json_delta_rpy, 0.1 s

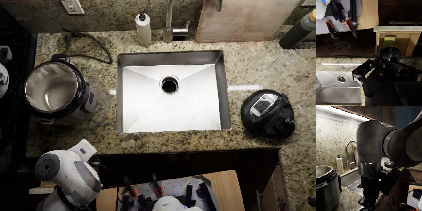R 261 283 65, 0 -1 -100, 10 100 -1, 9. Camera 242 4 989, 23 -4 -97, -15 -99 0

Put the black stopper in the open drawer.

{"arm": {"position": {"x": -1.6, "y": 14.4, "z": -2.7}, "grip": 0.00}}
